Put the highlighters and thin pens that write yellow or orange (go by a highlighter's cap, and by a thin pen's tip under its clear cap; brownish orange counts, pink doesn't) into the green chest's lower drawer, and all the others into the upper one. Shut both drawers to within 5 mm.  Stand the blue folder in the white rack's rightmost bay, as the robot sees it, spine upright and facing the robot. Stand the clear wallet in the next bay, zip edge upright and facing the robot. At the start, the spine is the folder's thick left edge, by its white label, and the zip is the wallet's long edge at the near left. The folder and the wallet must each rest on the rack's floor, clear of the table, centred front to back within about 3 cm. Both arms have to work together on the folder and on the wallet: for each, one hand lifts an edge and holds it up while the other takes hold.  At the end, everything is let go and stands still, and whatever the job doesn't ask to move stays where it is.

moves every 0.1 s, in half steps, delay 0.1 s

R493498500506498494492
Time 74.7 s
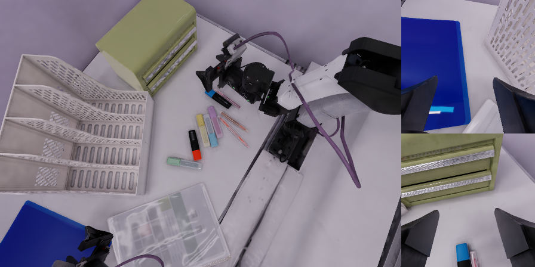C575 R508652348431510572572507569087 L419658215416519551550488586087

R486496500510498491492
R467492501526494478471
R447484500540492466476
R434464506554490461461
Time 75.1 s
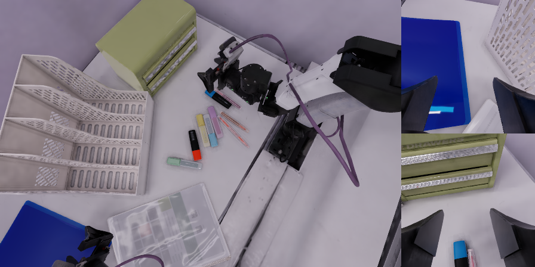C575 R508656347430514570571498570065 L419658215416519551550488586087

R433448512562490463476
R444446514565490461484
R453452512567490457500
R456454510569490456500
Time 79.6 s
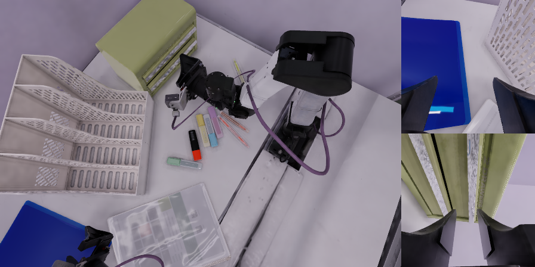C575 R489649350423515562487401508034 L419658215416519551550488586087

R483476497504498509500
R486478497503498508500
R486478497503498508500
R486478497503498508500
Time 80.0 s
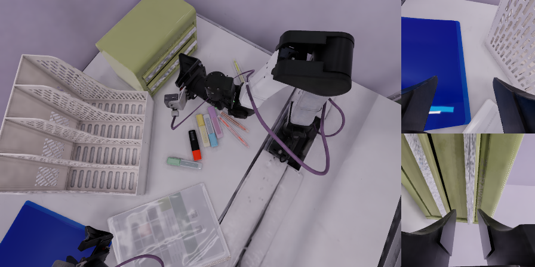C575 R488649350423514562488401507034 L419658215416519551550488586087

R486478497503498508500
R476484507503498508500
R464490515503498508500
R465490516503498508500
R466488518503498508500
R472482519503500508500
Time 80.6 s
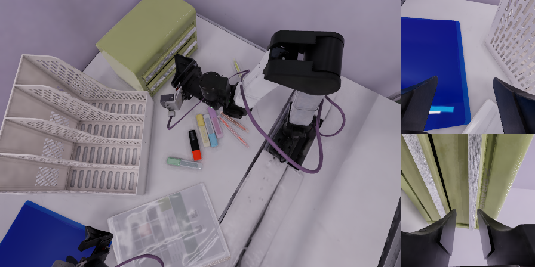C575 R485651350422515561487401507034 L419658215416519551550488586087

R473478521502500511500
R475480520503500508500
R479484519502500506500
R478484517502500506500
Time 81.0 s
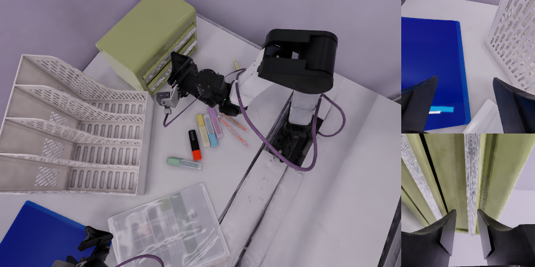C575 R482650352422513561488401507034 L419658215416519551550488586087

R478486517
R480490516
R483492514
R486492515
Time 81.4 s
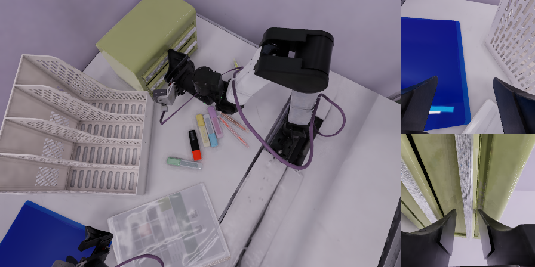C575 R479649354422512561490401507034 L419658215416519551550488586087

R490492509
R491494508
R491492508
R491492508
R493492507501500502467
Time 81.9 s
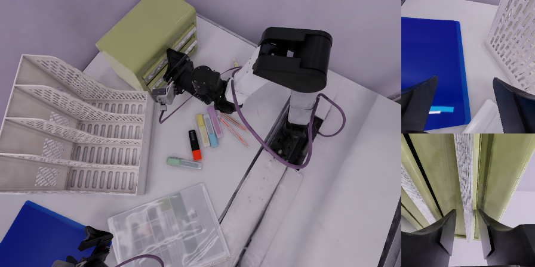C575 R479649354422512561490401507034 L419658215416519551550488586087

R494492509501500502467
R494496509501500502480
R494500506500500500484
R494500506500500500484
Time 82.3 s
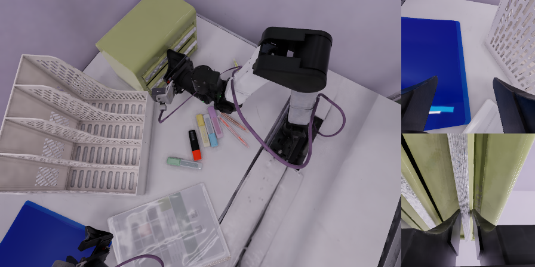C575 R478648355421511561491401506018 L419658215416519551550488586087

R494500506500500500484
R494500506
R494500506
R494500506
R496500505
R498500504
R498500504
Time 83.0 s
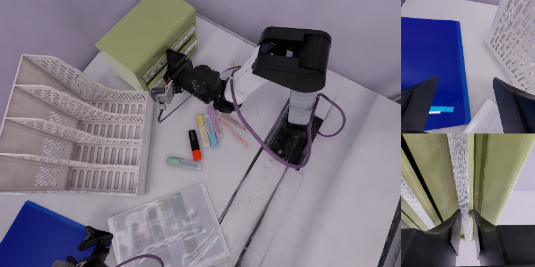C575 R478648355421510561491401506018 L419658215416519551550488586087

R498500504
R498500504
R498500504
hold
R503500498
R508500494
R522500485
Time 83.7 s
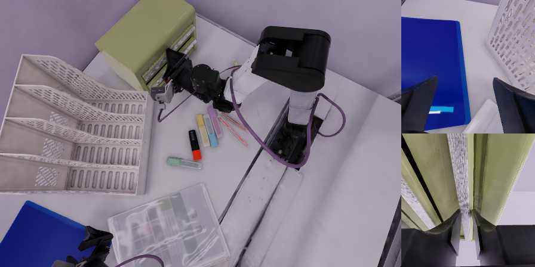C575 R478648355421510561491401506018 L419658215416519551550488586087

R532502476
R551502461
R570502450
R582504442
R583504441
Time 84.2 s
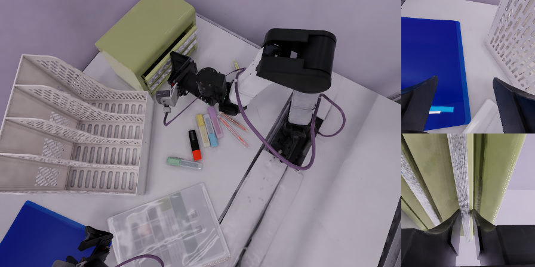C575 R482648352420510560492400506018 L419658215416519551550488586087

R578502445
R573502451
R564502459
R556502465
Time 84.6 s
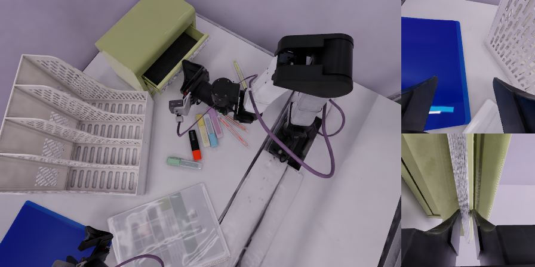C575 R491648345420510560492401506018 L419658215416519551550488586087

R546502471
R540502478
R532502483
R528502488
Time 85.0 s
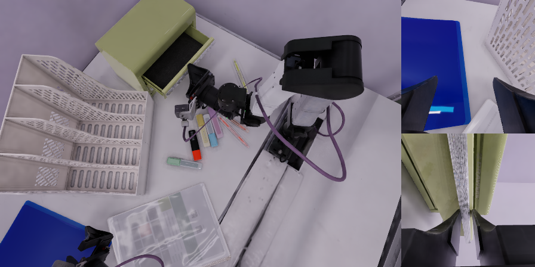C575 R495648342420510560492401506018 L419658215416519551550488586087

R527502489
R527502489
R527502489
R527502489
R527502489
R527502489
R522502493
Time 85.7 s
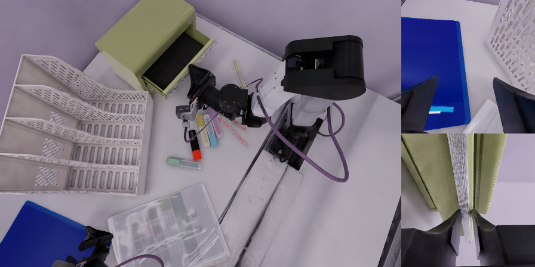C575 R496648341420510560492401506018 L419658215416519551550488586087

R513502498
R508502502
R507502503
R507502503
R508502504
R507502503
R507500503
R505500504
R505502504
R505502504
R505502504
R505502504
R505502504
R505502504
R505502504
R505502504
R505502504501502497516
R505502504499502498516
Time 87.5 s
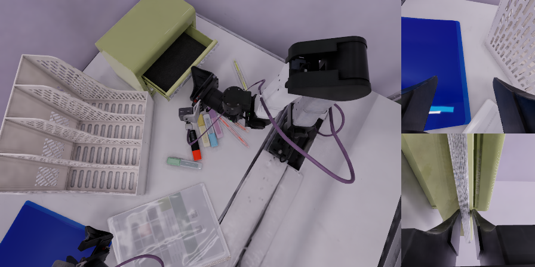C575 R497648340420510560492401506018 L419658215416519551550488586087

R505502504499502498515
R496494501
R490488500501496504500
R489486498501496504500
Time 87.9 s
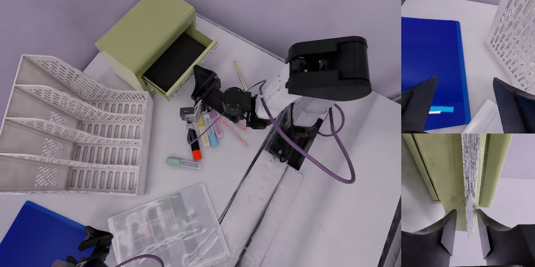C575 R499650341423513562488401506032 L419658215416519551550488586087

R488486496502496506500
R493486490500494507500
R502484484500494507500
R513486465496494508500
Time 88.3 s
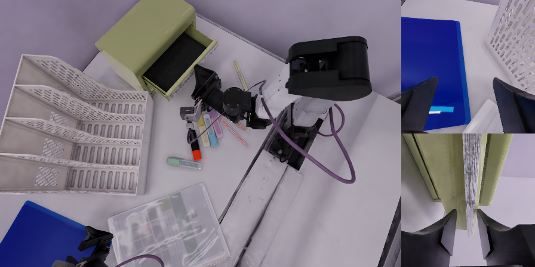C575 R501651341424513564488401506032 L419658215416519551550488586087

R517480447493494507500
R508492427472502505500
R497510417452514501500
R488530411436522495500
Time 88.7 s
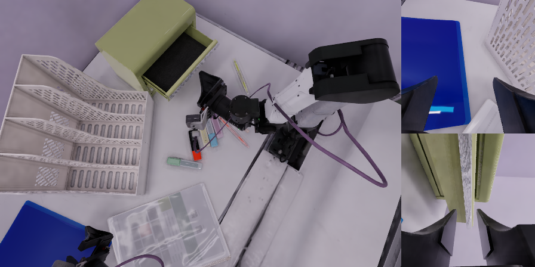C575 R504648332423514562489401510032 L419658215416519551550488586087

R482544413429528488500
R492560414424530481500
R504568413424532477500
R509568410422534478500
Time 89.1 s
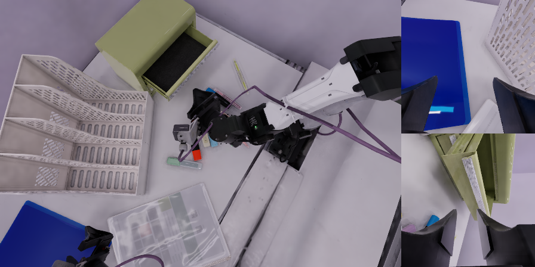C575 R499649317428534560491409541032 L419658215416519551550488586087

R511570406424534477500
R510568401422532478500
R509564395419530480500
R504556388417530481505
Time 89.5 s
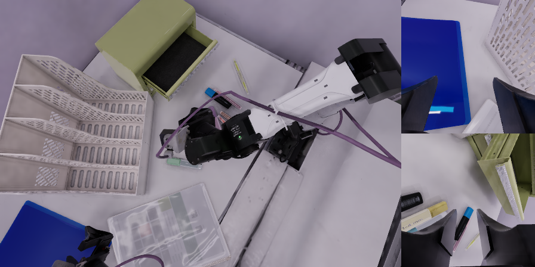C575 R498656304440558555493428569032 L419658215416519551550488586087

R503552382416530482505
R500548379416528482505
R499546377418528483500
R497538389427524484500
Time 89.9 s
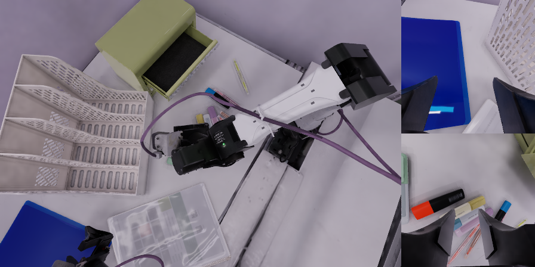C575 R497662291450578538501456590038 L419658215416519551550488586087

R494530395433520487500
R496520416447516490500
R495510431458512492500
R490504446468508495500
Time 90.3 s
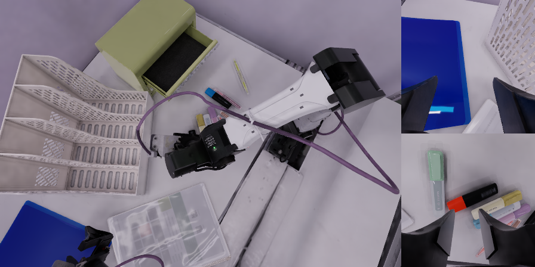C575 R497667280457588522509480598038 L419658215416519551550488586087

R489500455473504496500
R489500459478504496500
R486500461479502497500
R486500461481502496500
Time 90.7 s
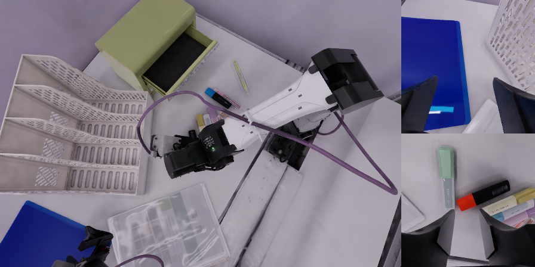C575 R498668277459590517511487599038 L419658215416519551550488586087

R484498462481502496500
R484496462480502499500
R484496462480502499500
R485496464480502499500
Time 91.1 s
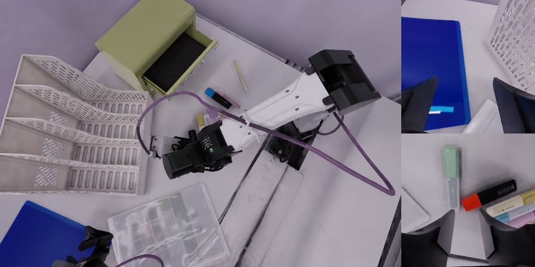C575 R497669275460591514512491599038 L419658215416519551550488586087

R484496462480504499500
R482496466483502500500
R482496469484502498500
R481494472486500500500
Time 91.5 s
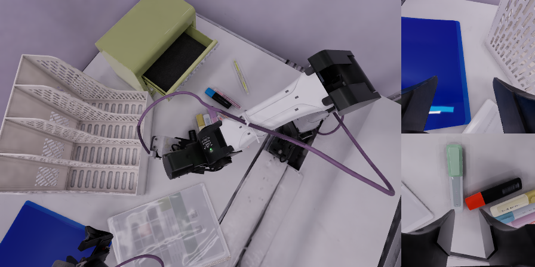C575 R498669274461591511514493599038 L419658215416519551550488586087

R481492472487500502500
R482492473487500502500
R483492475488500501500
R483492475488500501500
R483492475488500501500
R483492475488500501500
R483492475488500501500
R483492475488500501500
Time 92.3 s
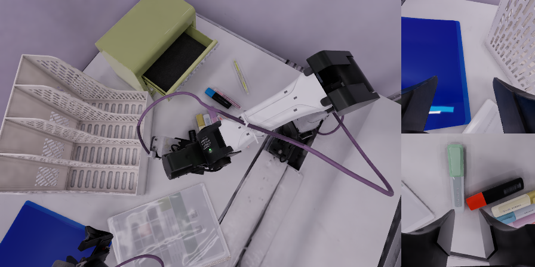C575 R497670273462592511514494599038 L419658215416519551550488586087

R485492478488500501500
R493496486493498500500
R499500491
hold
